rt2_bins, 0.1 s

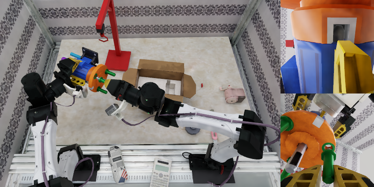R 211 128 361, 51 86 2, -40 21 89, 12. L 289 254 329, 80 -58 -14, -13 6 -99, 86. Camera -169 3 956, 49 2 -87, 0 -100 -2

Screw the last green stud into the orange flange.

0 128 128 128 128 128 128 255 127 125 128 128 128 125 130
